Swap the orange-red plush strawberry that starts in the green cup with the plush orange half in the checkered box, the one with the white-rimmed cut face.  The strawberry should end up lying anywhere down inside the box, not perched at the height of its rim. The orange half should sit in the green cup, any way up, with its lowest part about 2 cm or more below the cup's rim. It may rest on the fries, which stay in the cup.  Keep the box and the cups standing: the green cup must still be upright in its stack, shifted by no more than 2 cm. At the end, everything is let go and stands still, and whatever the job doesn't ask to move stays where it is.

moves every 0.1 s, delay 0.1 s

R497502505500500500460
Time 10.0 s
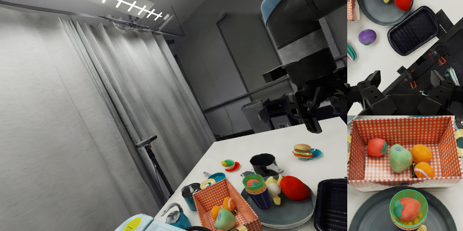C503 R574545331501600500599499510085

R495505509500500501460
R487512523500500502460
R479519535499500503490
R470527551499500505472
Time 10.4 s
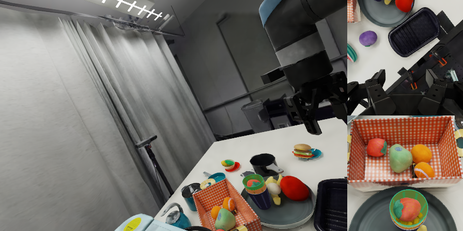C503 R572547333501600500599499510062

R462534564499500506486
R457539573499501507500
R454542578499501508500
R452545581499501508500
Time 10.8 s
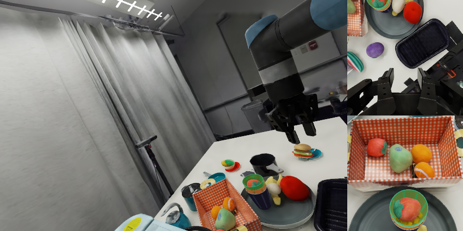C503 R565552345497600500599503510041

R452546582499501508500
R453548579499500509500
R455550577499500509500
R459550570499500507500
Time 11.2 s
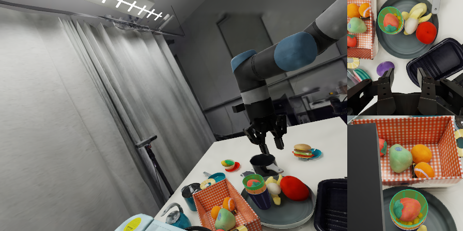C503 R553564367489599499599511509041

R463550564499500505500
R468549556
R471549550
R478543539
